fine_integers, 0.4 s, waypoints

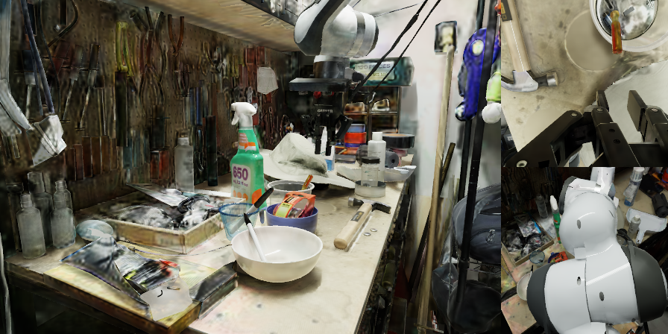R 550 -380 140, 6 6 -100, 98 -19 4, 27. Camera 306 488 266, 46 -87 -19, -89 -46 -2
54953,-38022,14024,-24124,-19959,-1226,2664

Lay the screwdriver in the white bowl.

56791,-33864,13823,-24542,-20135,-458,2595
